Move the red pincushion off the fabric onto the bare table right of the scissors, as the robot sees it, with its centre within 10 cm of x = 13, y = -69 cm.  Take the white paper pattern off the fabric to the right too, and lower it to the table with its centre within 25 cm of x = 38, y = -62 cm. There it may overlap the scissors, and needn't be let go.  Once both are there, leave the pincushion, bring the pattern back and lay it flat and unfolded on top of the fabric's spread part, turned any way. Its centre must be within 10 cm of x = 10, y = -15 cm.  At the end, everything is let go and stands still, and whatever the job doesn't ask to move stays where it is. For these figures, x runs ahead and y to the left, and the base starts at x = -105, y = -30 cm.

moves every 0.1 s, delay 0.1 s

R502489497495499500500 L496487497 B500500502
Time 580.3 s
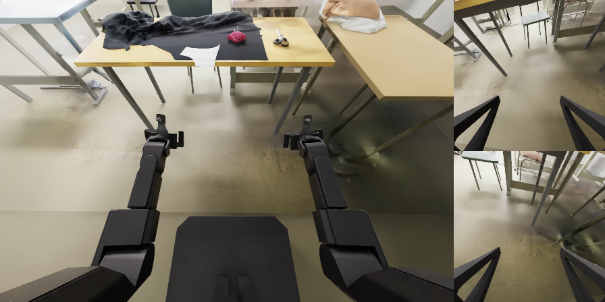C560 R578632349511555583598482499099e583607233 L434630348488552584599515504099e431607230

R503479495491498501500 L492472495
R508455498491497501500 L486452493503500500500
R514443499490497500500 L480443490503499501500
R515437500491496499500 L479439489504499501500
R513441498490496500500 L482439489504499501500
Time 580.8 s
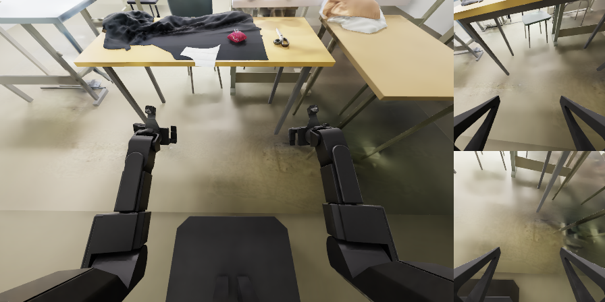C560 R579619343503577563599488510099e590603238 L430614344489555583599514503099e426605229

R513444497489496500500 L481440489504499501500
R513445497489497500500 L482439489504500500500
R514446498489497499500 L480438490504499502500
R512447497489496499500 L481435492505499502500
R523453488484493489500e609363536 L483434492506500501500
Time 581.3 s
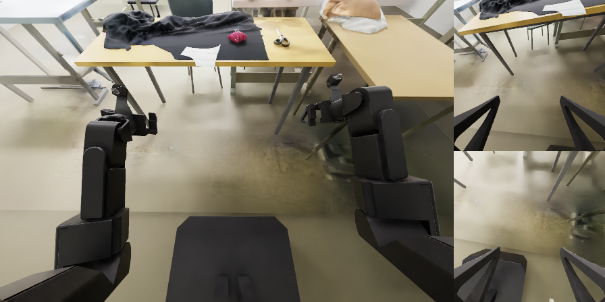C560 R581595341493590542598499518099e610583253 L421590337488556582599515504099e418602230

R516453487483493494500e568373532 L483436491505500501500
R512460489486494496500 L484444491504499501500
R513468493490497495500 L486450494505499501500
R504488495493499498500e507462507 L493470496504500501500e483489507
R507498500499500496500 L496484499503500501500e489493502
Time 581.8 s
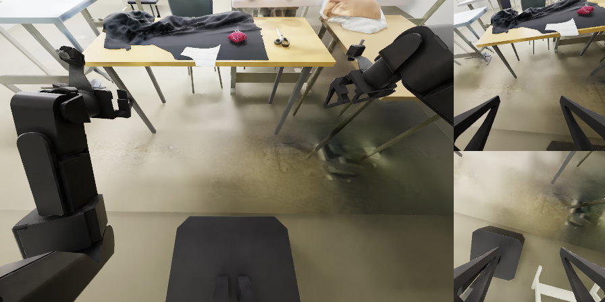C560 R585576336493598520596501527099e636541264 L416569333488554584599515505099e410597235

R505504499 L500494500
R504506498 L503496500
R504505498 L503497500
R504505498 L503497500
R504504499 L502497500
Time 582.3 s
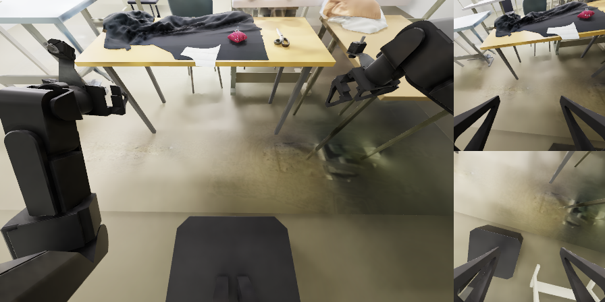C560 R586577336494598521596500527099e636537265 L415568333488553584599516504099e408595235

R502503499 L501498500
R501503499 L500498501
R501502499
R501502499
hold
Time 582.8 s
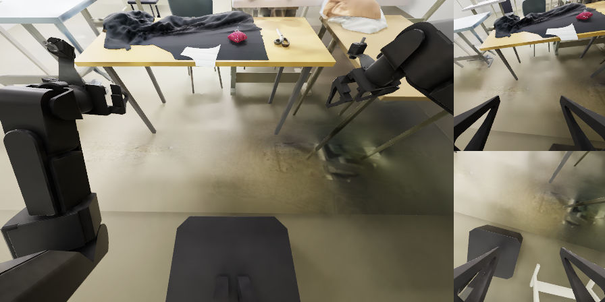C560 R586577336494598520596500526099e637537265 L416567333488553584599515504099e407595236

B505499502
B510499505
B515498506
B518497507
B520496507
B520496507
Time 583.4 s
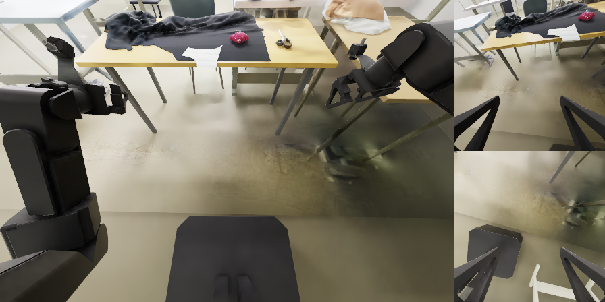C560 R585580339494598520597500526099e635540268 L414570338489553584599516503099e405598240

B520496507
B520496507
B520496507
B521496507
B521496507
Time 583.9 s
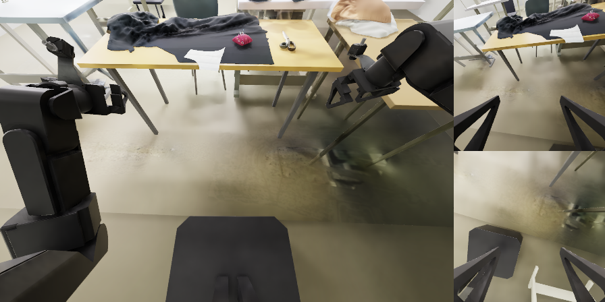C560 R587577338494598520597500526099e637537266 L416567337489553584599516503099e407595239

B521496507
B521496507
B520496507
B520496508
B520496508
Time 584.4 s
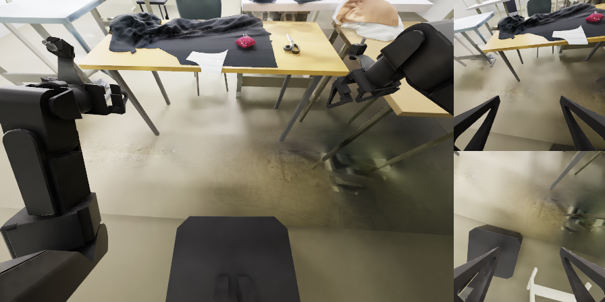C560 R588575336494598520597500526099e638534264 L417565335489553584599516503099e408593237

B520496507
B520496507
B520496507
B520496507
B520496507
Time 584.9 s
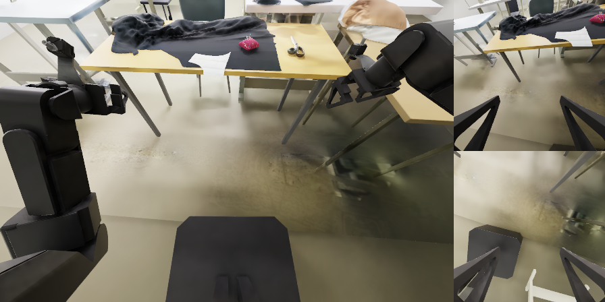C560 R586574341494598520596500526099e637534269 L415564338488553584599516504099e407592240

B520496507
B520496507
B521496507
B521496507
B521496507
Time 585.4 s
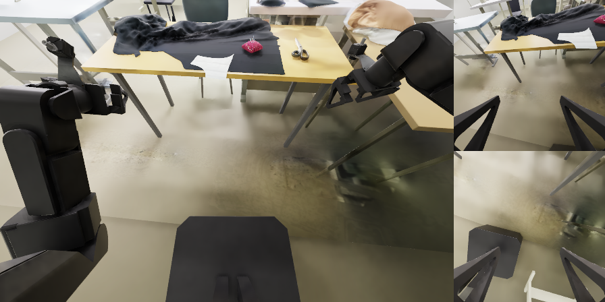C560 R585580331495598520597500524099e634540258 L415570334491553585599516501099e404598236

B520496508
B520496508
B520496508
B520496507
B520496507
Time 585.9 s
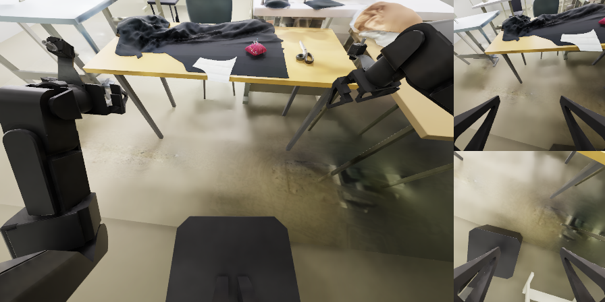C560 R587575335495598520597500525099e636534263 L416565335490553584599516503099e406593238

B520496507
B520496507
B520496507
B520496507
B521496507
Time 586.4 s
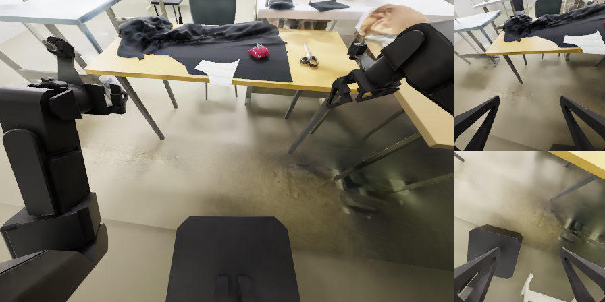C560 R587576337494598520597500525099e637535265 L417565336489553584599516503099e408593238

B521496507
B521496507
B520496507
B520496507
B520496507
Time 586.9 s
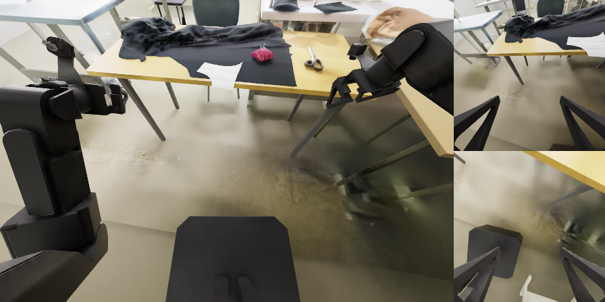C561 R586577337495598520597500525099e636536265 L416567336489553584599516503099e406595238

B520496508
B520496508
B520496507
B520496507
B520496507
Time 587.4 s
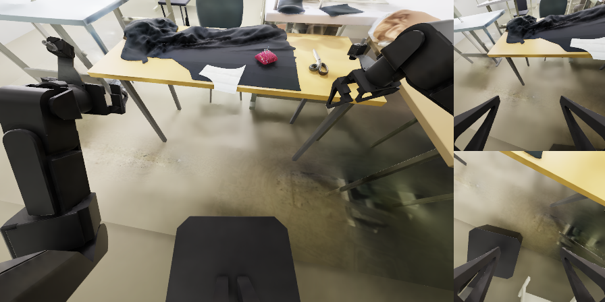C560 R589576339494598520597500526099e640535267 L419566337489553584599516504099e410594239

B520496507
B520496507
B520496507
B520496508
B520496507
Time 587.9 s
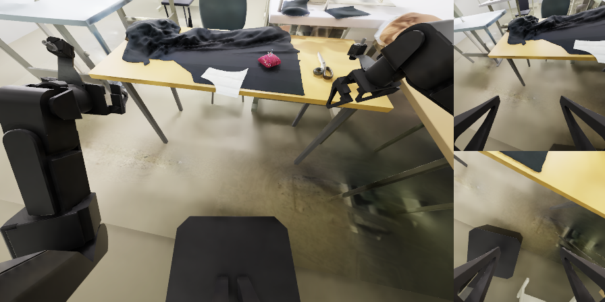C560 R587577336495598520597500525099e637537263 L416567336490553584599516502099e407595238

B520496507
B521496507
B521497507
B521497507
B520497507
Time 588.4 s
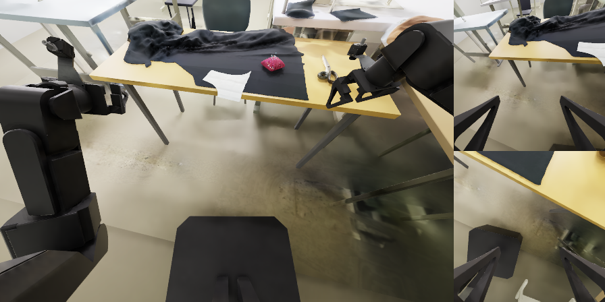C560 R588574342494598520596500527099e639534270 L418564338488553584599516504099e410592240

B520497507
B520497507
B520497508
B521498508
B521498508
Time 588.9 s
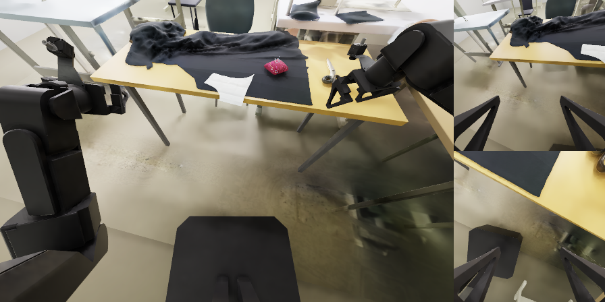C560 R588575338494598520597500525099e638535266 L417565337489553584599516503099e408593239

B521498507
B521498507
B520498507
B520498507
B520498507
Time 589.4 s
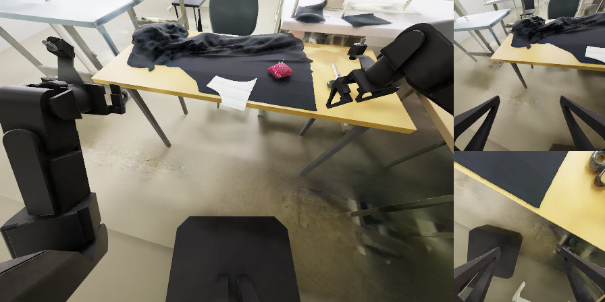C560 R588576337494598520597500526099e638536265 L417566335489553584599516503099e408594238

B520498507
B521498507
B521498507
B521498507
B521498507
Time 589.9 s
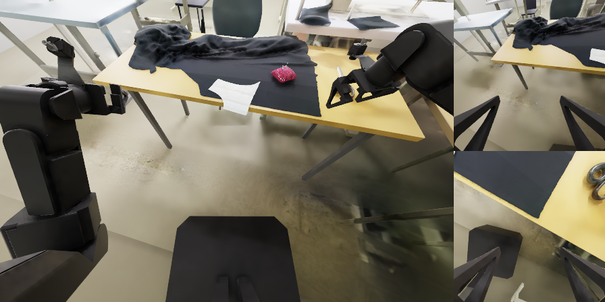C561 R586578335494598520597500526099e637537263 L416568333489553584599516504099e407596235

B521498508
B520498508
B520497507
B520497507
B520497507
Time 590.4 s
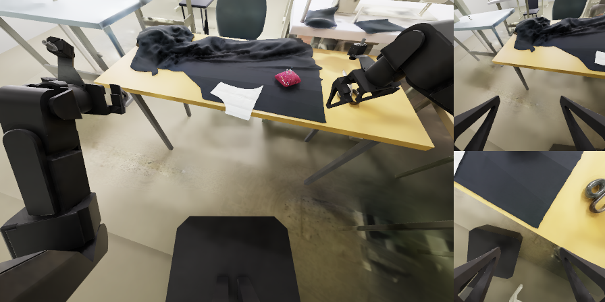C560 R586577331495598520597500525099e635536259 L415567330489553584599516503099e406594233

B521498507
B521498507
B521498507
B521498507
B521498508
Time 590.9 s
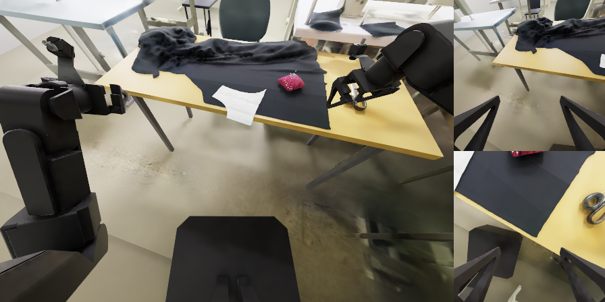C561 R588578337494598520597500526099e638538265 L417568335488553584599516504099e408596237

B520498508
B520498507
B520498507
B521498507
B521498507
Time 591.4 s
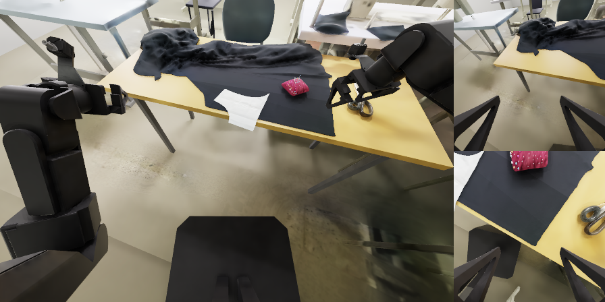C560 R589578334494598520597500526099e640537263 L418568332488553584599516504099e410596234

B521498507
B521498507
B521497507
B520497507
B520497507
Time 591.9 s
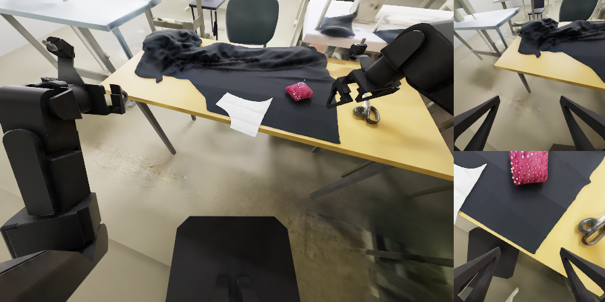C560 R588575335495598520597500525099e637534263 L417565335489553584599516503099e407592238

B520498507
B521498508
B521498508
B521498508
B521498507
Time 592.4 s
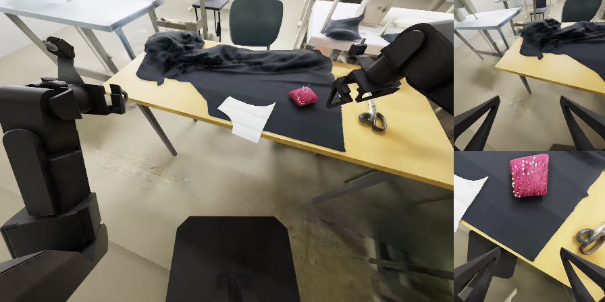C561 R584575336494598520597500526099e634535264 L413565335489553584599516503099e404593237

B521498507
B520498507
B520498507
B520497507
B521497507
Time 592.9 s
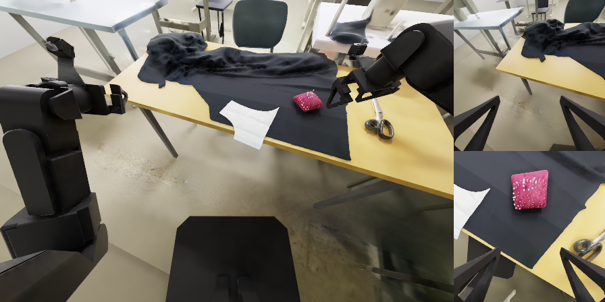C560 R587577335495598520597500525099e637536263 L417567335489553584599516503099e407595237

B521497507
B521498507
B521498507
B521498507
B521498508
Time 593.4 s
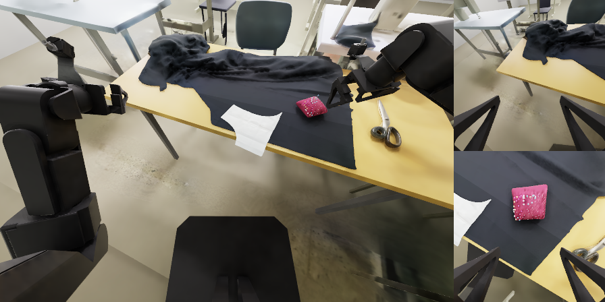C560 R586577337494598520597500526099e636536266 L415567335489553584599516504099e407594238

B521498508
B520498507
B520497507
B520497507
B520497507
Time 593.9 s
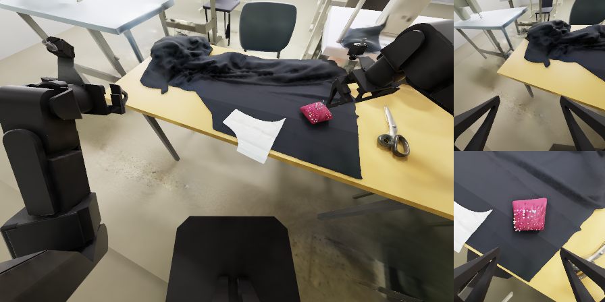C560 R586576335495598520597500525099e636536263 L415566335489553584599516503099e406594238

B521498507
B521498507
B521498507
B521498508
B521497507
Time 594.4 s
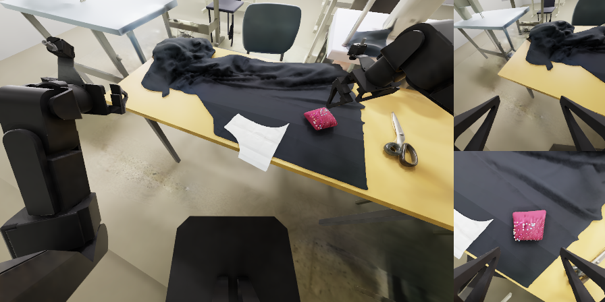C560 R590576336495598520597500525099e639535264 L419566335489553584599516503099e410594237

B516498505
B511499503
B506500501
hold
hold
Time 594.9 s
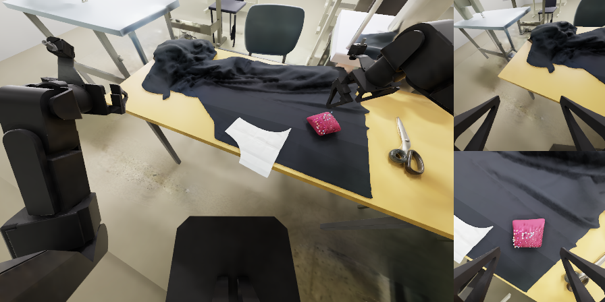C560 R586573336495598520597500525099e636533264 L415563335489553584599516503099e406591238

hold
R499514501
R498528501
R499539497
R497539496497499500500e498500504
R495524498e499493506
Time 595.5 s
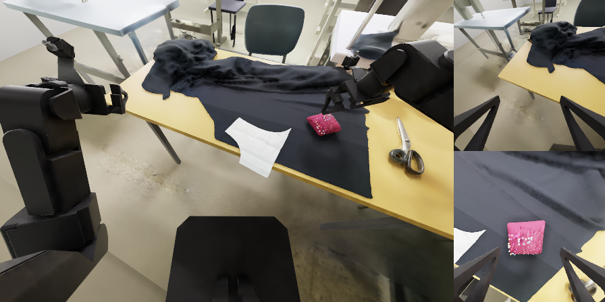C560 R586585337494597522597501525099e636535264 L415563335489553584599516503099e406591238

R500517498
R501511504
R502514502
R502516499
R500517497e499497504
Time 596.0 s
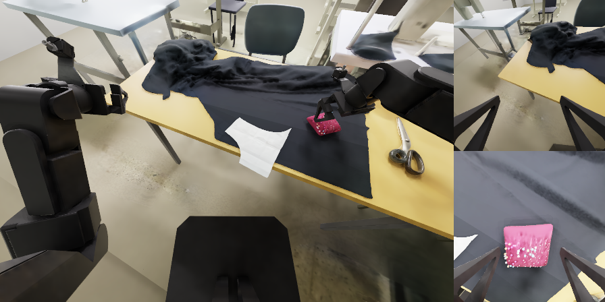C560 R586591337494598521597500525099e635534265 L415563335489553584599516503099e406591238

R498514498e499496505
R500506498
R501501504
R501503503
R501505502
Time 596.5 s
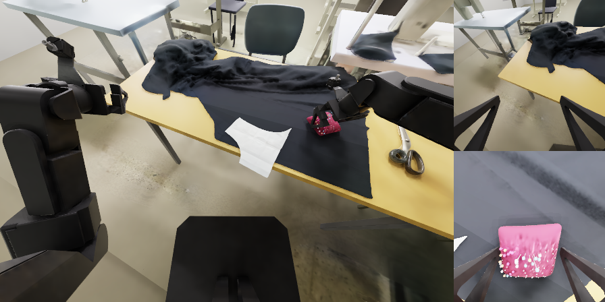C560 R586596336494598520597501525099e635534266 L415563335489553584599516503099e406591238

R500508500
R500507500e499497503
R499506499e499497503
R500501499499500499463
R500497503501500500463
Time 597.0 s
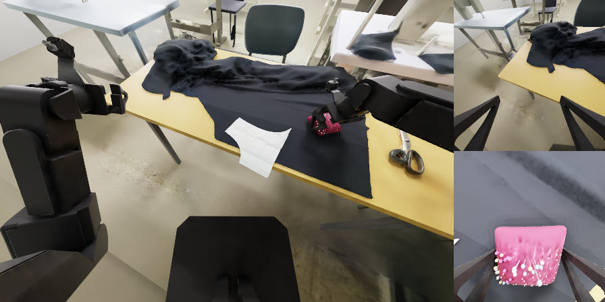C560 R586598336495598520597500525085e634534266 L415563335489553584599516503099e406591238

R499498502501500500478
R500498502501500500483
R499498501500500500483
R500498501500500500483
hold
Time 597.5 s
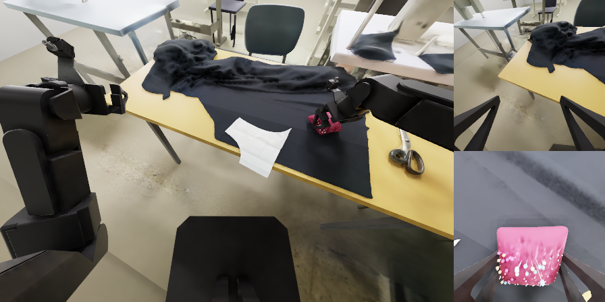C560 R586598337495598520597500525080e634533267 L415563335489553584599516503099e406591238

hold
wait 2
R500484500
R500468500
R513460492502503500490
R527462479503505501490
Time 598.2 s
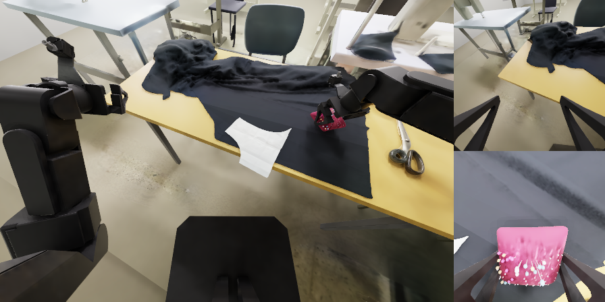C560 R586590336495598518597501524080e636530264 L415563335489553584599516503099e406591237

R538477473502507500490
R534489475502507499490
R526498474501506500490
R514501479
R518499481500503500490
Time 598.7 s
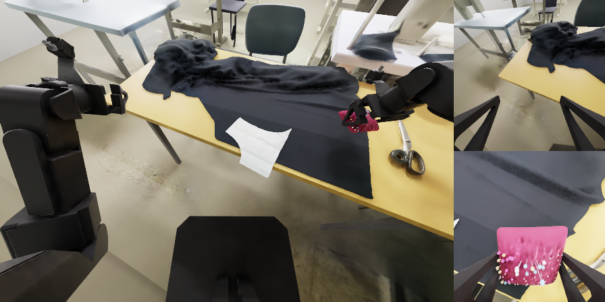C560 R603585325498598520599500511080e643522250 L415563335489553584599516503099e406591238

R521498479500504501490
R531499471499506499490
R521498480500504499490
R517499481500503500490
R518499479500504501490
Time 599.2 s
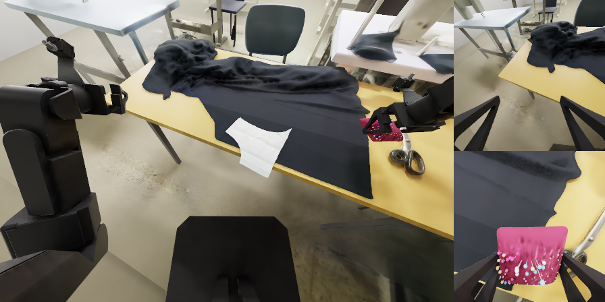C560 R613585318498598521600501503080e645515239 L415563335489553584599516503099e406591238

R531499472499506499490
R521498481500504499490
R519500481499504499490
R522501478499504500490
R533501471499507498490
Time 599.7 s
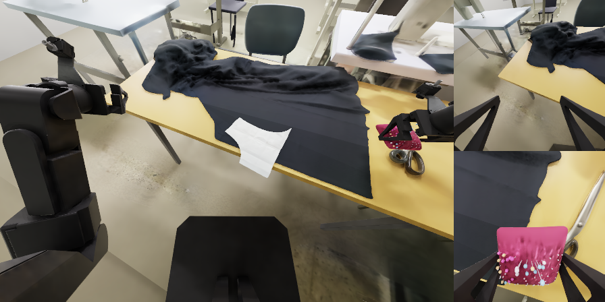C561 R625587307499597523600502495080e648512228 L417567332489553584599516504099e408595235

R524501478498505498490
R522504478497504499490
R527504477499506500490
R539503469497509498490
R530502477497507498490
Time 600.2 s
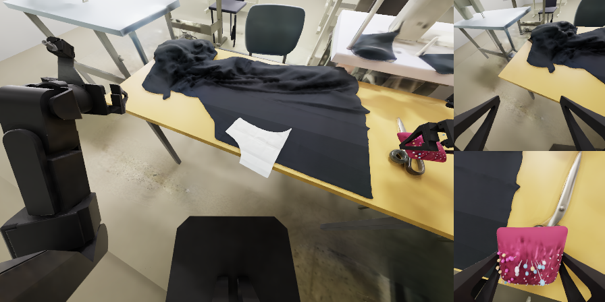C560 R636583300502597522599501486080e645500223 L415563335489553584599516503099e406591237

R525503480498506499490
R527504476499506500490
R539502469498508498490
R531501476497507498490
R526502479497506499490
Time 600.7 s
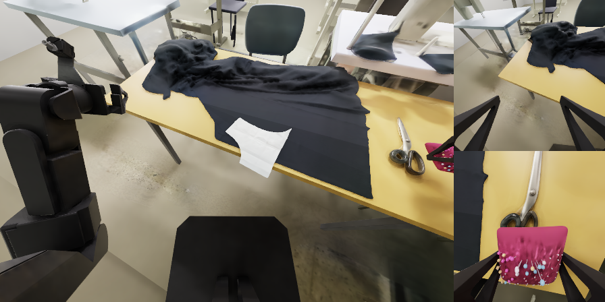C560 R648583292504597522597501476080e644494216 L415563335489553584599516503099e406591238

R526504477498506500490
R534503471498508498490
R536505472498508497490
R530511475498507499490
R520510482497505499490
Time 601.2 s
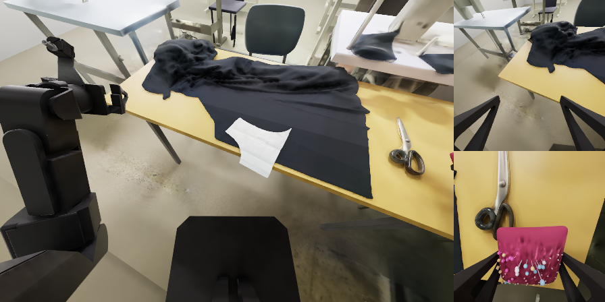C561 R660589282505597523595503468080e645494211 L417567332489553584599516503099e408595235

R514514486497503498490
R507517492
R505522491
R502517494
R498516497
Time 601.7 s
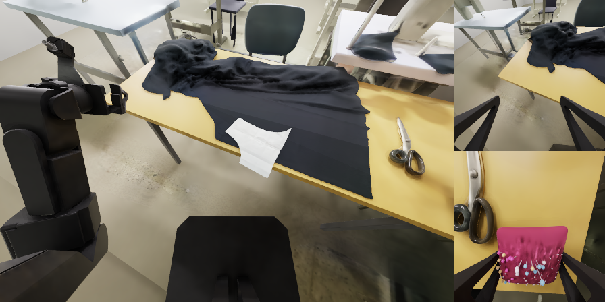C561 R665595278508597521594500465080e645495213 L417567332489553584599516503099e408595235

R498515497
R499515497
R498513497
R498513497
R498513497
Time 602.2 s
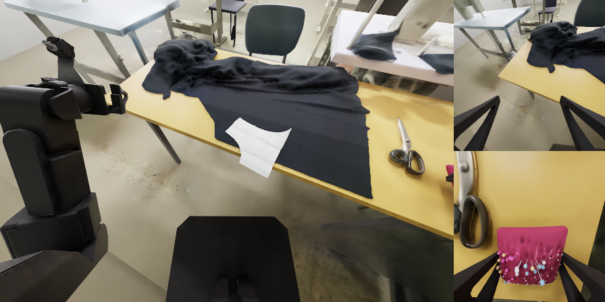C561 R665598278508597521594500465080e646497215 L417567332489553584599516503099e408595235

R498514497
R498512497
R498509496
R499507497
R498506498499500501521
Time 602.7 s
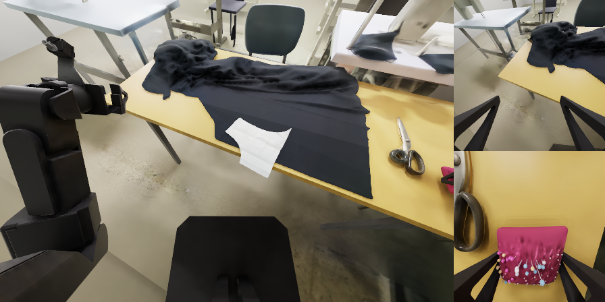C561 R665601278508597521594500465080e646498216 L417567332489553584599516503099e408595235

R498506497499500501521
R498506497498500501517
R498506497
R498505499
R498503499
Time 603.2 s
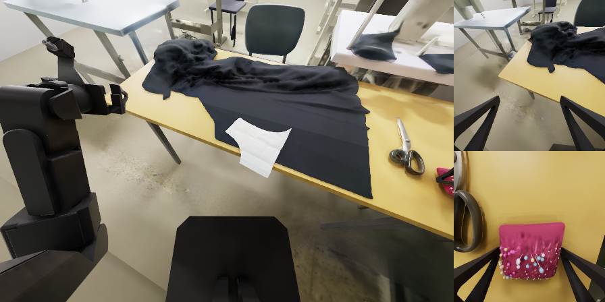C561 R665602278507598520594500465099e646498217 L417567332489553584599516503099e408595235

hold
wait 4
R500484500
R500468500
R501450505503500499500
R502438507505500498500
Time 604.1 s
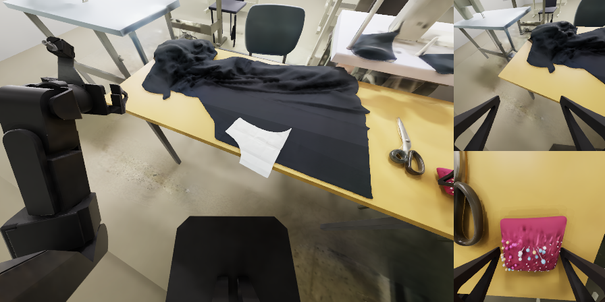C561 R664596276506599515594500465099e645496214 L417567332489553584599516503099e408595235

R491443515505494499500
R479451521505488499500
R470469527505484499495
R467481528505483500495
R472490523503486501500
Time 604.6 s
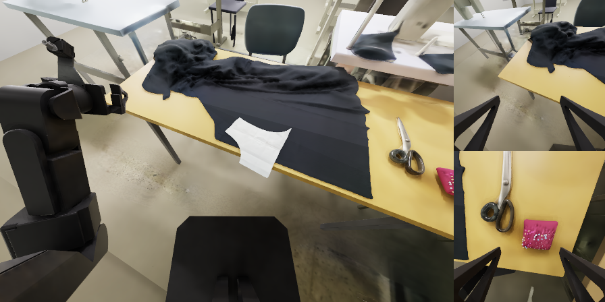C561 R658579282504598519598500480094e644492208 L417567332489553584599516503099e408595235

R469493527503485501500
R464495530504482501500
R466494527505484501500
R468493526504485501493
R467492527503483500493
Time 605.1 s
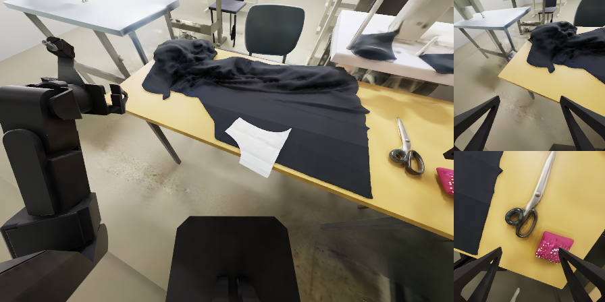C561 R646579291499598519600500503091e646497213 L417567332489553584599516503099e408595235

R468492528504485501500
R467492527504485502500
R468491527504483500500
R471491526505486501500
R470491526505486501493
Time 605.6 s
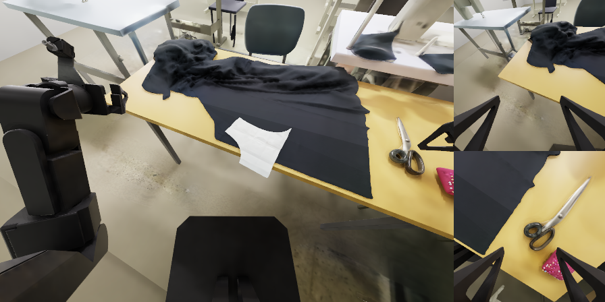C561 R632580302492598519596502528087e648505220 L417567332489553584599516503099e408595235

R470490525504484500493
R470490526504486501500
R472492525504486501500
R472491525504484500500
R477491524505488500500
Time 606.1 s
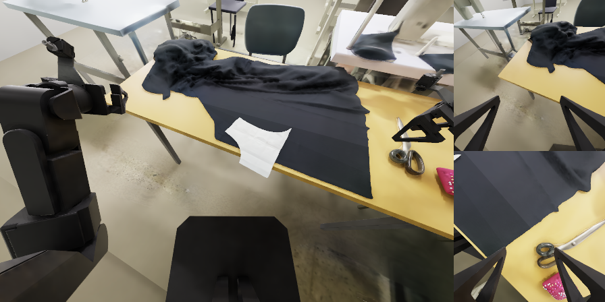C561 R618580310487598516585503553079e648514230 L417567332489553584599516503099e408595235

R475491524505488501493
R475491523504486500493
R477491523504488501500
R474492521504488501500e495519523
R474491521504486500500
